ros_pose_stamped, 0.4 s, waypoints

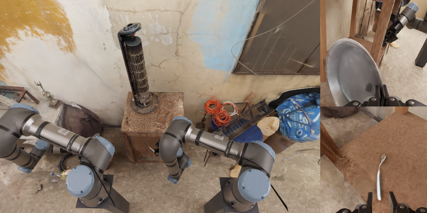R 418 81 -357, 37 51 -78, 74 -67 -9, 26. L 348 604 -193, 18 -90 -40, -93 -28 22, 7. Camera -184 -5 1149, 56 4 -83, 3 -100 -3
right_pose: {position: {x: 0.4180, y: 0.0806, z: -0.3567}, orientation: {x: -0.867, y: -0.371, z: -0.284, w: 0.172}}
right_gripper: {position: 0.0262}
left_pose: {position: {x: 0.3482, y: 0.6036, z: -0.1930}, orientation: {x: 0.705, y: -0.450, z: 0.379, w: 0.397}}
left_gripper: {position: 0.0066}

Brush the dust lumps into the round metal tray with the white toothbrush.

right_pose: {position: {x: 0.4179, y: 0.0804, z: -0.3569}, orientation: {x: -0.867, y: -0.371, z: -0.284, w: 0.172}}
right_gripper: {position: 0.0257}
left_pose: {position: {x: 0.3718, y: 0.5286, z: -0.0713}, orientation: {x: 0.593, y: -0.645, z: 0.422, w: 0.234}}
left_gripper: {position: 0.0000}
